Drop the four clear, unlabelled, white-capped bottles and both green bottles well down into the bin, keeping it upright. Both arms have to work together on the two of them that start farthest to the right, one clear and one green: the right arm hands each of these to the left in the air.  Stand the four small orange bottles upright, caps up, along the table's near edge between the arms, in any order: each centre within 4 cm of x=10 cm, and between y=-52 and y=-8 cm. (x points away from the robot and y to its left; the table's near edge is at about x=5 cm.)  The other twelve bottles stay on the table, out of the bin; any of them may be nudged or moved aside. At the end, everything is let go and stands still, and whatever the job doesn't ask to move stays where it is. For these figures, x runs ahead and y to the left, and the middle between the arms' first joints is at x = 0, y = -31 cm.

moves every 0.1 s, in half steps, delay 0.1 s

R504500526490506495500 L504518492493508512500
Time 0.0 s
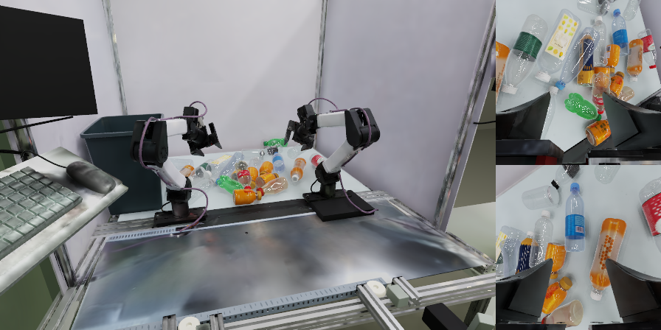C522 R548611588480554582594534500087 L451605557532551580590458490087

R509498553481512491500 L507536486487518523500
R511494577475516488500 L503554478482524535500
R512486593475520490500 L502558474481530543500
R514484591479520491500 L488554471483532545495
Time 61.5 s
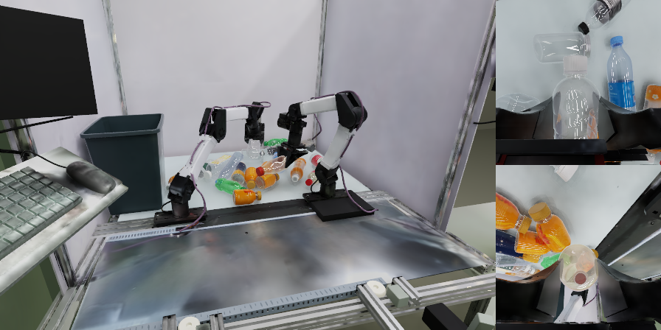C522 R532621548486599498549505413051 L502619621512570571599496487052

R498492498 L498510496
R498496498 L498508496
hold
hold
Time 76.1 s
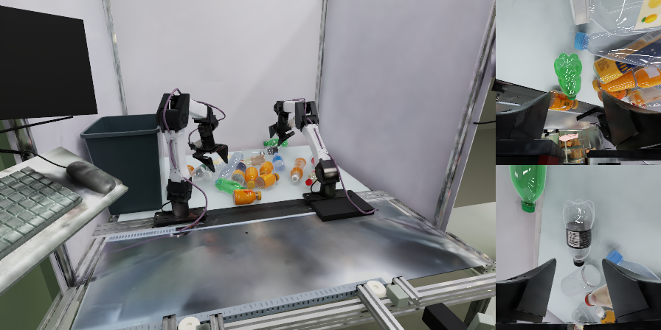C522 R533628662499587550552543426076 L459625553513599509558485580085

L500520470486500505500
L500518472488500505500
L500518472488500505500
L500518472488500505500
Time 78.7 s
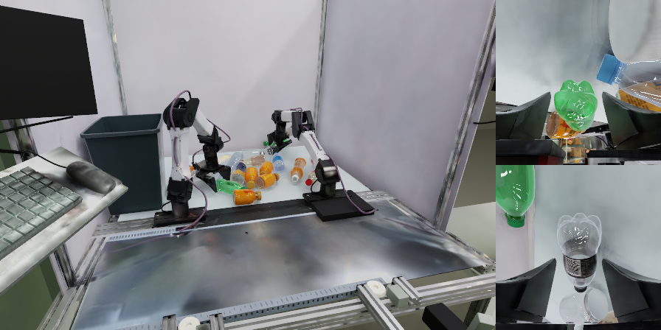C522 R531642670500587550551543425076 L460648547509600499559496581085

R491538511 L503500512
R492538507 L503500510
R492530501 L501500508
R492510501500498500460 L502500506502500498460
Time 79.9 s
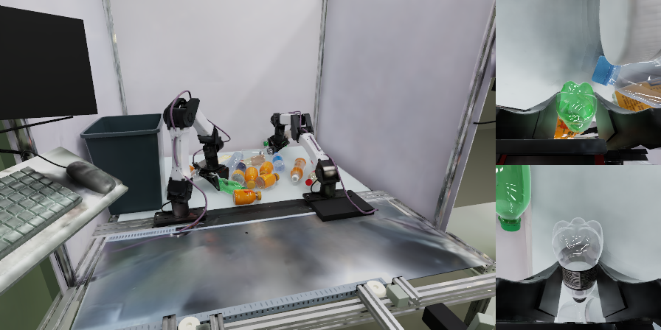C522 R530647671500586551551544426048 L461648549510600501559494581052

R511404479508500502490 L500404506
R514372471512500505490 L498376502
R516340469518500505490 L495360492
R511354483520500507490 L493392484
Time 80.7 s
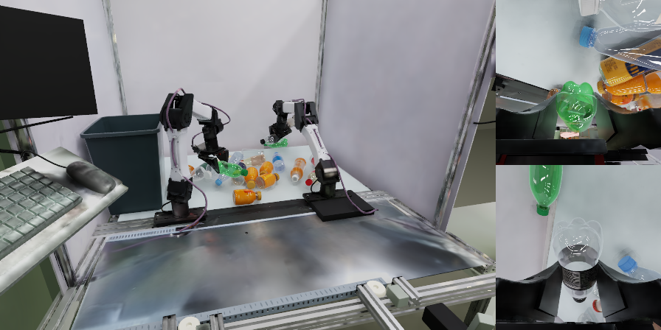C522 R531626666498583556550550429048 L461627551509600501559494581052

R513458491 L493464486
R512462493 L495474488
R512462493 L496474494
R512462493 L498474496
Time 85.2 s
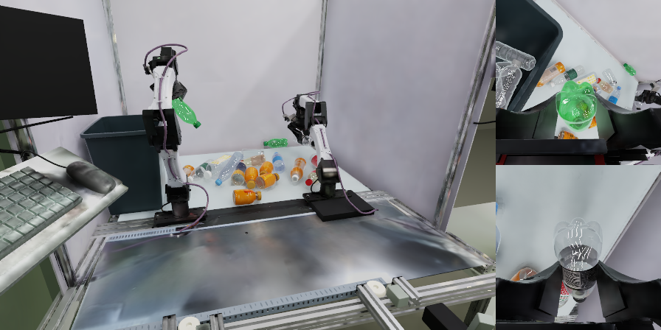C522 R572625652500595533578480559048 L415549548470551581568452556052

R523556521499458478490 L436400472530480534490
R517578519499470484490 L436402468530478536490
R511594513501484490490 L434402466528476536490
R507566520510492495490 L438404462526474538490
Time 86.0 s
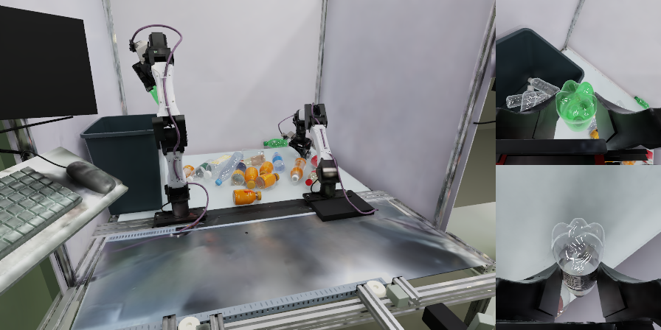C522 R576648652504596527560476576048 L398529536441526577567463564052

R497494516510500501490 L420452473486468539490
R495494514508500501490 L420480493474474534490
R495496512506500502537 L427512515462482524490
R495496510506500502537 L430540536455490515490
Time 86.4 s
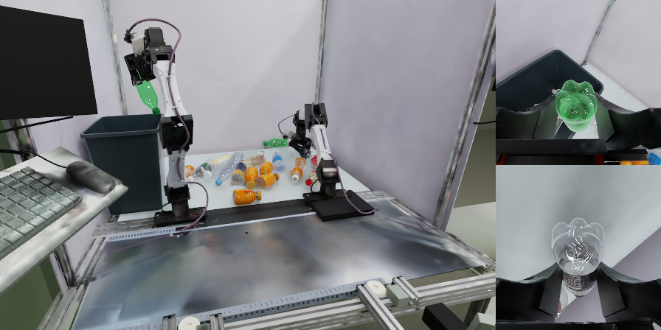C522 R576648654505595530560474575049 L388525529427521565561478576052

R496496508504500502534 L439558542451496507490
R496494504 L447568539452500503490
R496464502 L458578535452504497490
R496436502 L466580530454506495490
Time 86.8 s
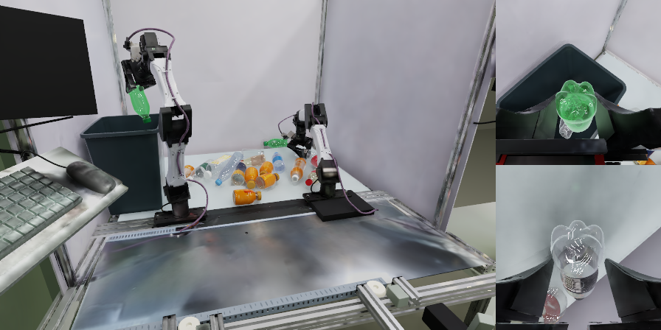C522 R576648654504595531560473575084 L380534535425536556560499580052

R498408502 L470586532456510491490
R498388506 L474594534457512487490
R480400505506510506500 L480596531457512485490
R466428502505520512500 L484594529459514483490
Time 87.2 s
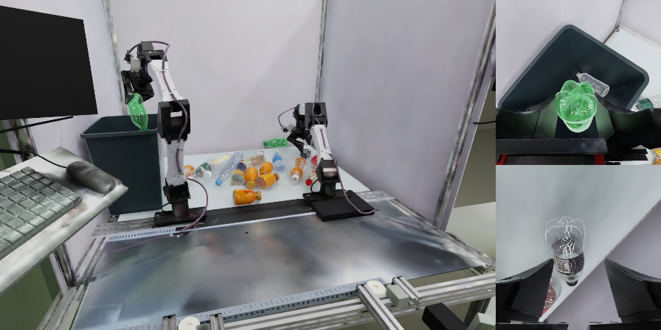C522 R575635658503593536560469574084 L376547538429552548562514577052

R446474503505532520500 L488586525463514484490
R431502510506538524500 L491580521467514484490
R413520521508542529500 L493554516479510489535
R404526530512542533500 L493532512488506493535
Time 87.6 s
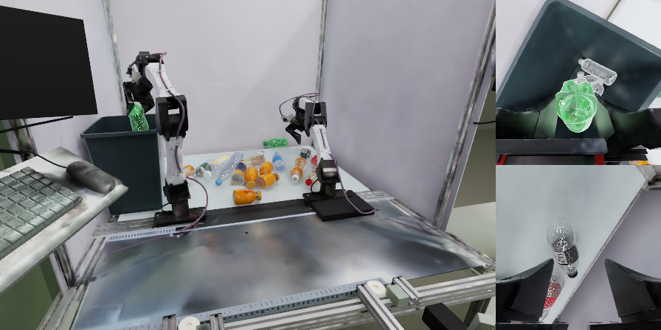C522 R571626660502591542572469563084 L375559540437566540568522570053

R428518532512532525500 L493516510496504498532
R438512532514532525500 L493510510
R448506535514530525500 L491508509
R448508537515530523500 L491508509
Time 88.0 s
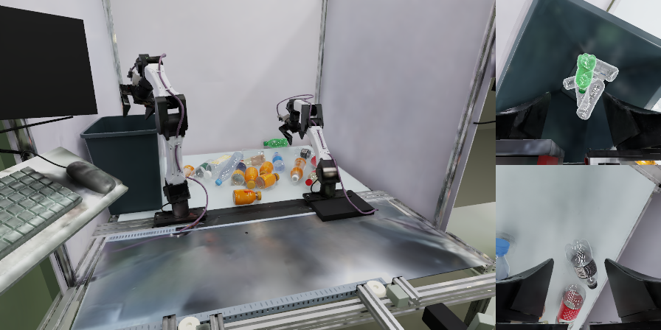C522 R562629663498588547583475550084 L376561540439569539569523568086

R452510529513522519500 L491506509
R452510527511518517500 L493504512
R456508523511516515500 L495500512
R461508520509514515500 L495496510
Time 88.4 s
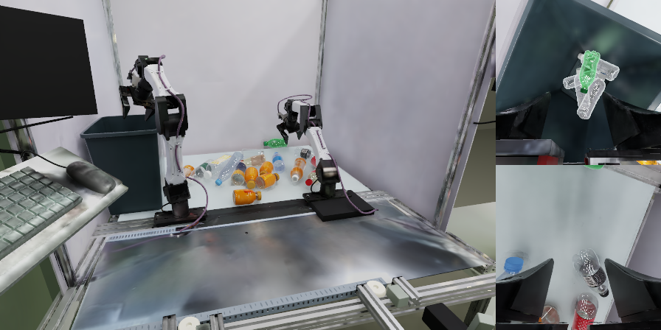C522 R557629666497585552590480539084 L375563541439570539570524567086

R465512518507514512500 L496496506
R465512514505512512500 L498498504
R465510514505512512500
R463512514505512512500
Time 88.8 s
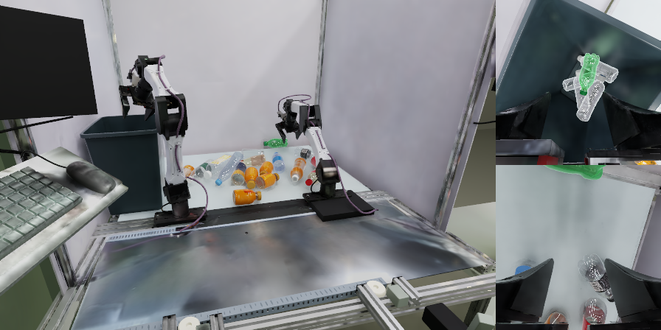C522 R554629669495583555593483533084 L375562542439569540570523567086

R467516512503508508500
R473516508502506506500
R478518505
R482520505
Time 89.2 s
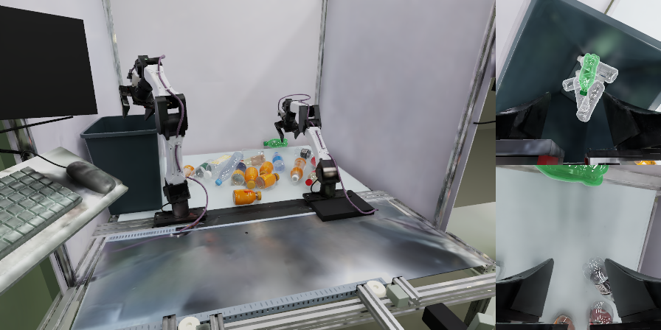C522 R552628670494582557595486529084 L374562542439569540570523568086

R484520505
R484520505
R486516505
R490506505
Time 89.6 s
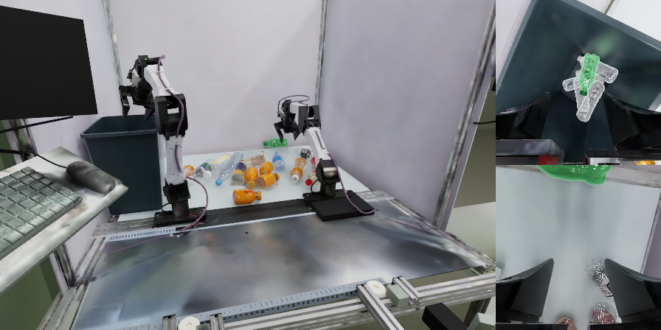C522 R551631670494582556595487529084 L374562542439569540570523568086

R494492506
R500482506
R504482504
R504486502
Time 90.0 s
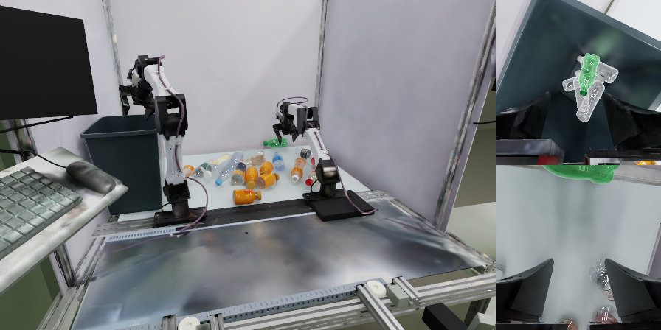C522 R549633670494583556595488529084 L374562542439569540570523567086

R504486502
R504486502
R504486502
R502488502
R504488502
R504490500
R504492500
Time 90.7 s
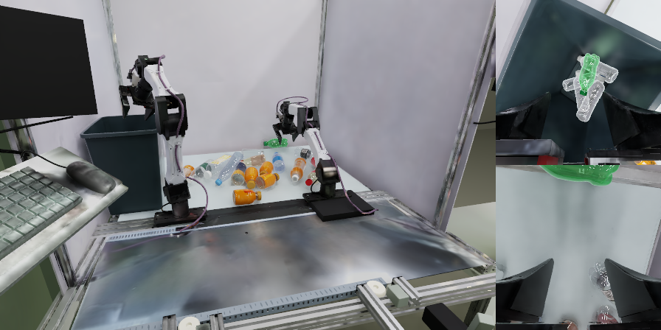C522 R549632670494582556595488529084 L374562542439569540570523567086

R504492498
R504492500
R502492498
R502492498
R500492498
R502494498
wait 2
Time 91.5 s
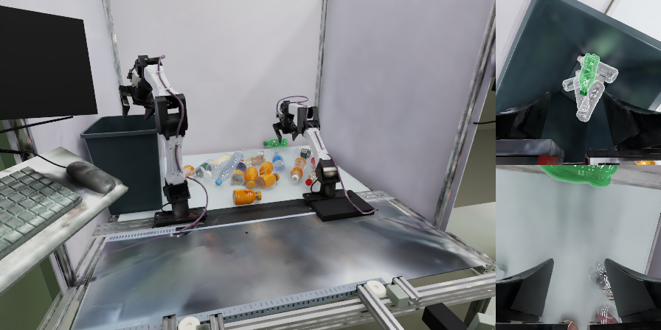C522 R549631670494582557595488529084 L374562542439569540570523567086

R500506498
R500512498
R500514496
R481516509503510510500 L518478497504506506500
R461516522509520521500 L536456494507512510500
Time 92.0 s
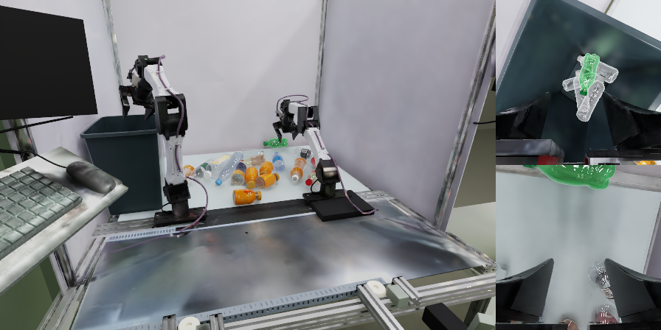C522 R549630671493581558595488528084 L375562542439569540570523567086

R446512535514530533500 L555436491511520515500
R429500546520534539500 L569420486517524519500
R419508547519536543500 L577424479517528519500
R417520545515536545500 L581436479513532517500
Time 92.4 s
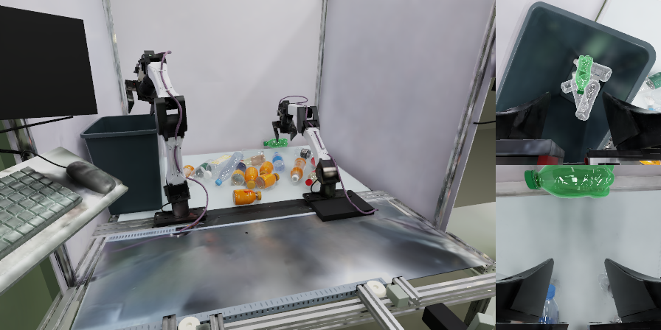C522 R544629675491576564599498516084 L382556543440564549575524561086

R417534543513536547500 L583458487505536512500
R421550541509536547500 L584476497497540510500
R423566539505536548471 L584498507490542507500
R424580535501536548471 L581512513486544505500
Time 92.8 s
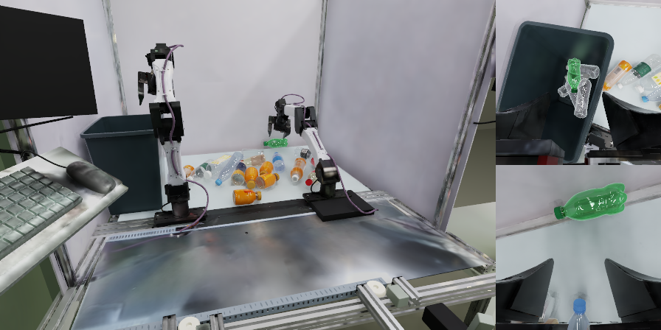C522 R534625681486566574598519501080 L396550543449559563585526545086

R422586529499534550478 L577522513484542503500
R422584527499534550500 L575530517482540503500
R424578527501532550500 L577540519478540503500
R428572530501532550500 L579550521474542502500
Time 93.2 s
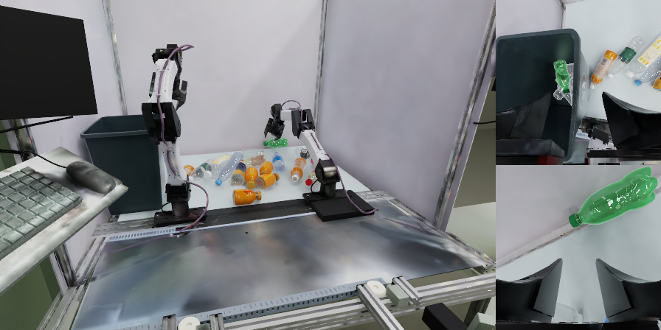C522 R524630684484561578590541487055 L409552545463563569593529523086

R436570530501532552500 L579558523470540502500
R442568528501532552500 L581560521470540502500
R450560531503532552500 L583562517470540504500
R456552531505530552500 L583562513470540504500
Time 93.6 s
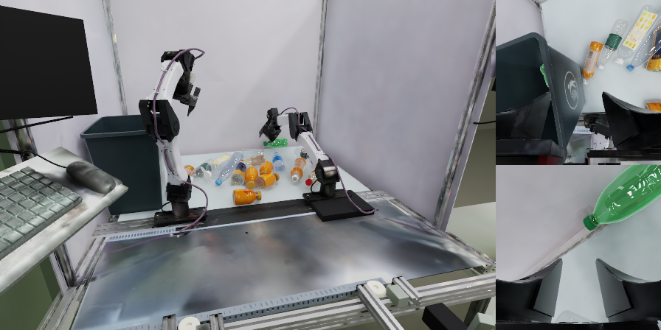C522 R516632689481554582575561477055 L421558549476571567595532501086

R462544534507530551500 L584562507470540504500
R468540534507528551500 L582562505470538504500
R476536537507528551500 L582566501470538506500
R480530537509526551500 L582566497469538508500
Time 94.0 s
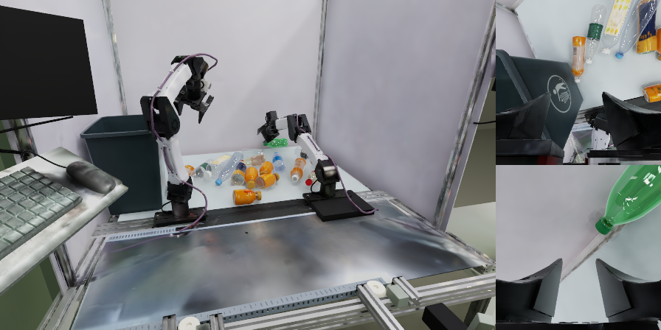C522 R512631693481545587555579472055 L433566550486579560592533478086

R486520539511524553500 L583568493469536508500
R489506543515524553500 L581566491469536508500
R493496546521522553500 L577568485469534510500
R499490550525522554500 L575568481469534510500
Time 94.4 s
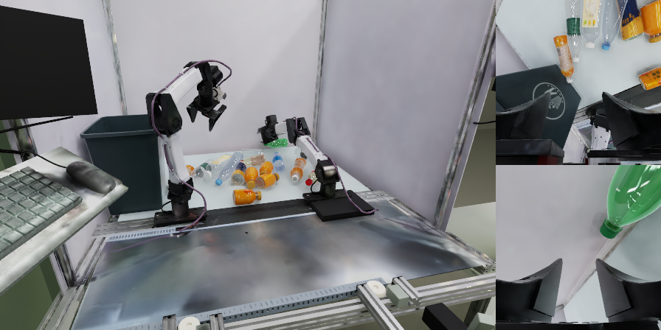C522 R511631698482536591532590470055 L445575550493586551585532458086

R503520544519518545500 L576570475469534512500
R506552538514514535500 L574570473469534512500
R504580524505510522500 L570570468471534514500
R503594510497506512500 L568572464471534514500
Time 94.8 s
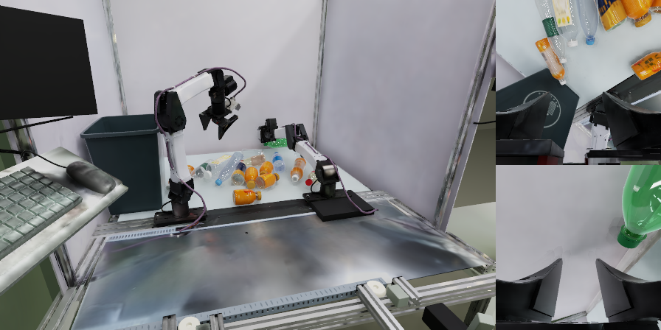C522 R510629704483523596511597479055 L456584548495591541575530441086

R504576504496504506500 L567572460471532514500
R502546502 L565570460471532514500
R502528504 L563572458473532514500
R502524504 L559572454473532516500
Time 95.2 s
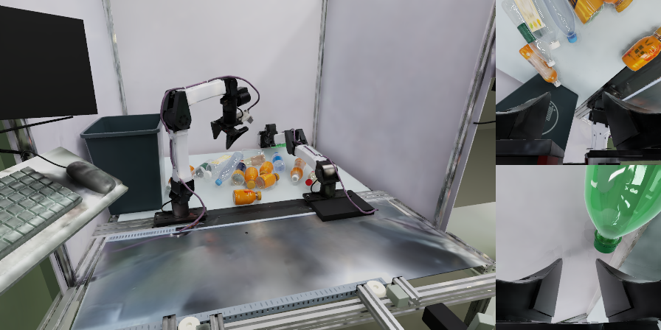C522 R510637704483525595508597476055 L466594543494595529562527427086

R502526504 L555574447473532516500
R502530502 L554572445473530518500
R502532502 L548574441473530518500
R502532500 L544572439473530520500
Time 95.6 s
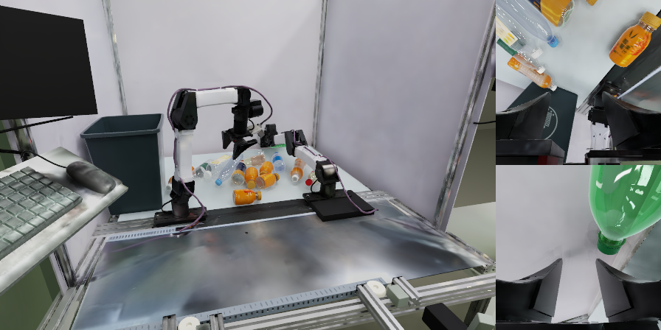C522 R510637705484523596507597478055 L475604537489597520548523415086

R502518500 L536574432473530522500
L532572430475528522500
R500488500 L517554447479520517500
R500486500 L511548449481518517500
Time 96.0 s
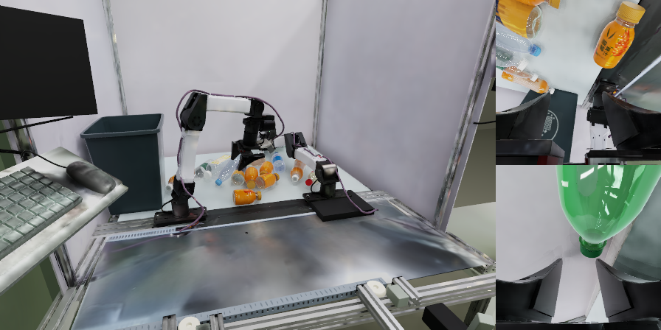C522 R511642705484525596507597476055 L482614529482598512533518407086

R500486500 L507542452483516517500
R500488500 L503544450483518519500
R500490500 L501536456485516517500
R500490500 L497530460485514515500
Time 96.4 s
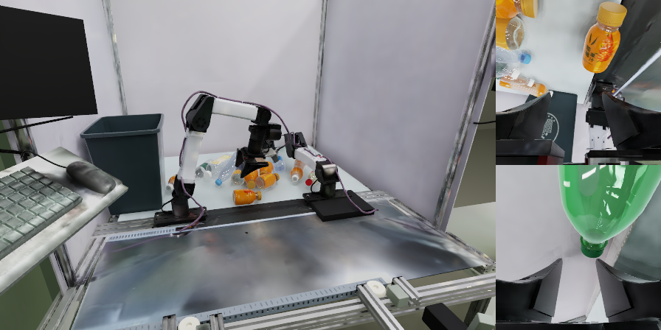C522 R511641705484524596507597477055 L485619524478597509525515404086

R500490500 L492524465487510513500
R500490500 L490526465487510513500
R498486500 L490526465487510515500
R498482502 L490524465487510515500
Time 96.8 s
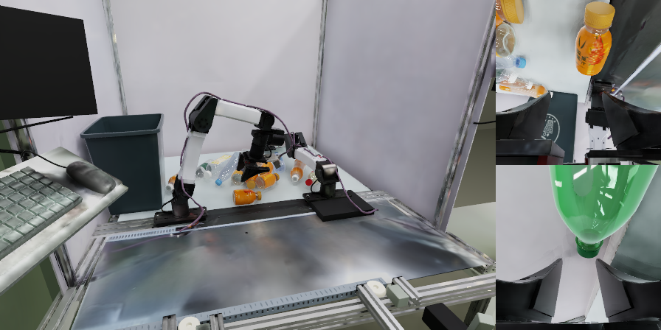C522 R511643704484525595507597475055 L486622521475597508521513403086

R498476502 L490522469487508513500
R500476502 L488520469487508513500
R500476502 L488520469487508513500
R500484502 L488516471489508513500
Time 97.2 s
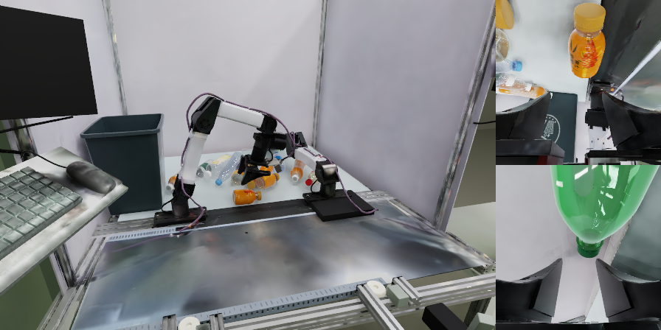C522 R511642704484525596507597476055 L486625519473596506518511402086

L486512475491506511500
R500514500 L485508479491504511500
R500518498 L483506481491504509500
R500518500 L483506483491504509500
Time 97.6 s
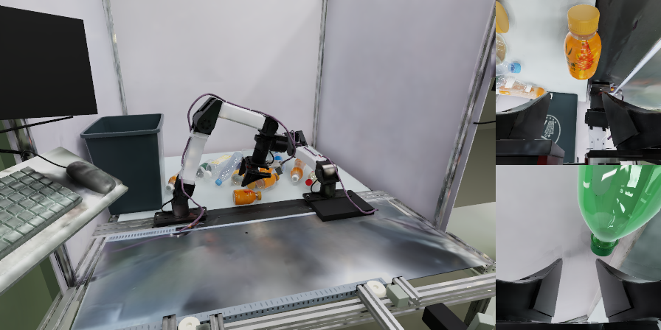C522 R511638705484523596506597478055 L487626517472596506516511402086

R500516500 L483506483491504509500
R500516500 L485504485493502510500
R500522498 L489502487494502508500
R500532496 L491500491496500508500
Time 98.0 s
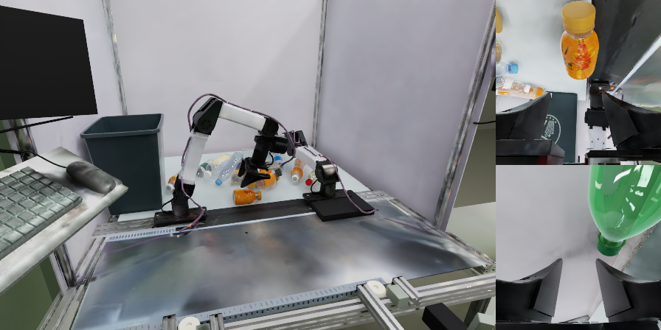C522 R510636705484521596506598479055 L486626516471595504515509402086

R500536496494500498500 L490498495
R500534496494500498500 L492498498
R502534496494500498500 L496498500
R502532496
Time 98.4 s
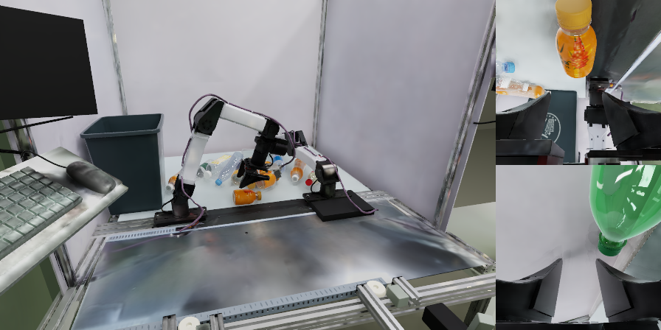C522 R510636705484521596506598479055 L485627515468595502514507401086

R502528498
R500518498
R500508500
R500492500
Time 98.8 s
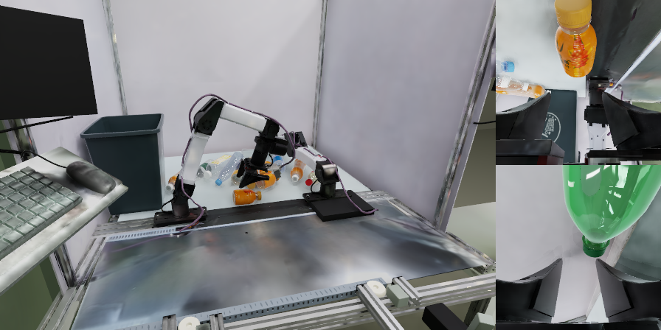C522 R511641705484525596507597476055 L485626515467595502514507401086

R500484502
R500484502
R498484502
R498484502
R500484502
R500484502
R500482502
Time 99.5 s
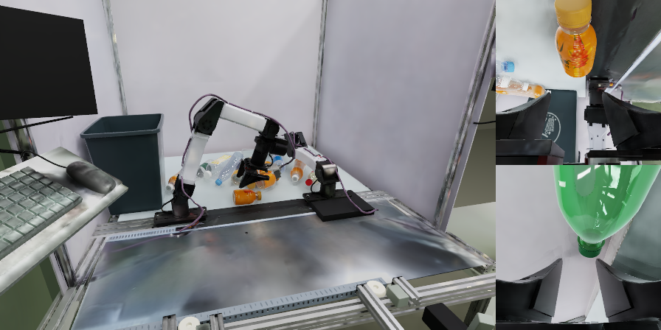C522 R511642704484525595507597476055 L485626515467595502514507401086

R498482502
R504496502502502500500 L504530504
R508508502500502500500 L506560506500496498500
R510520501498502500500 L509580509
R514532501496502500500 L511596509500494496500
R516542501494504502500 L517594513502496492500
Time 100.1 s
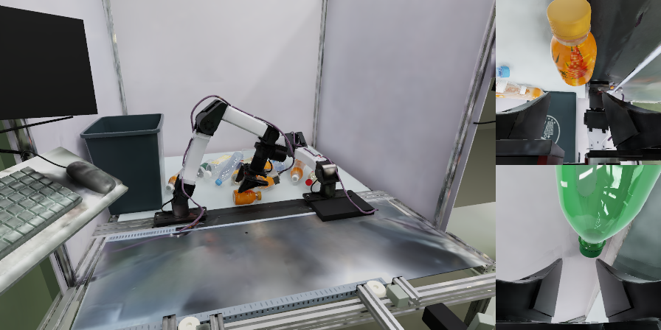C522 R511642704484525596507597476055 L483634515465594501514507401086

R518546501492504501500 L515576513503496490500
R518544501492504501500 L517562513503496490500
R518540501494504502500 L517550513503496490500
R516536501494504502500 L513534511502496492500
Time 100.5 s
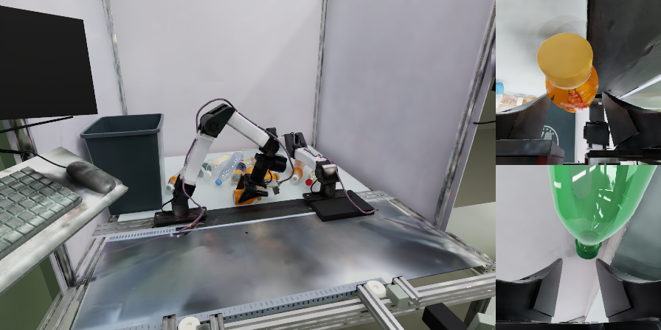C522 R511643705485526595507597475055 L484644515465594501515507401086

R514532501 L509524509502496494500
R514530501 L507512508502496494500
R516530501 L506508506500496494500
R518530501 L504506506
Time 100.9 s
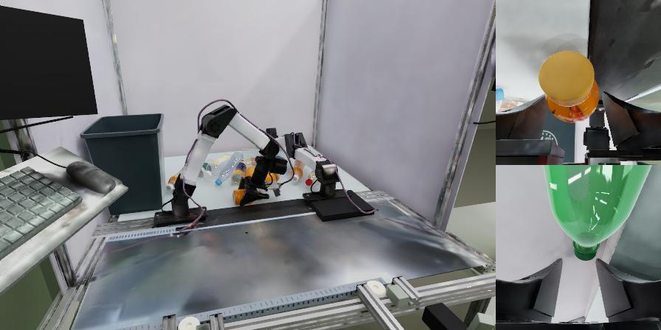C522 R512644705485526595507596474055 L485647516466594502515507401086

R518524503 L504506506
R518520503 L504504504
R520520503498504500500 L504502502
R522516505
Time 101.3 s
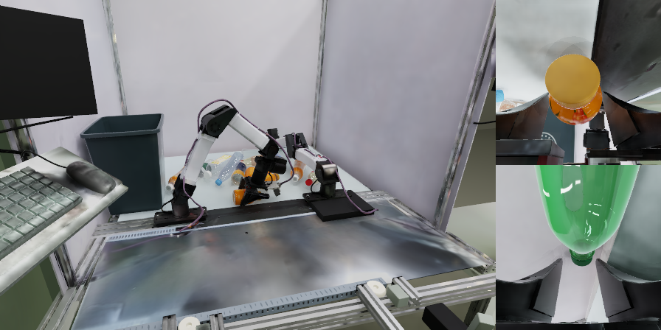C522 R515645705486527595506596474055 L485648517468595501517507402086

R524516505
R520516503
R518514503498502500500
R518514503
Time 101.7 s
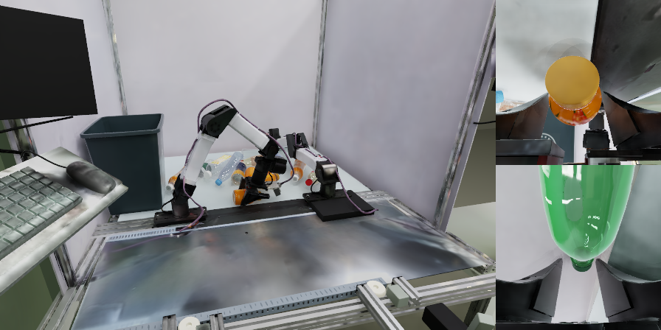C522 R518645706488527596505596474055 L485648516468595501517507402086

R512514501498502500500
R512514501
R514514503
R510514501
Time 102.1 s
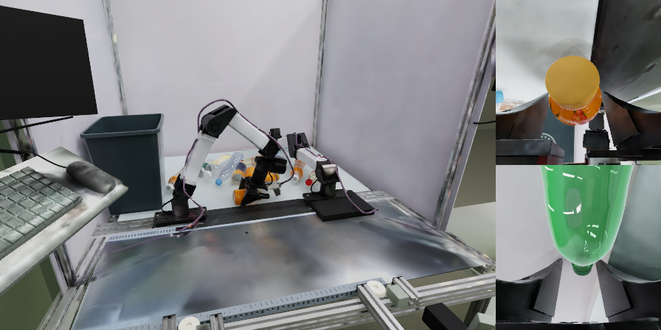C522 R520645707489527596505596474055 L485648516468595501517507402086

R508512501
R504514498
R500512498
R498514498
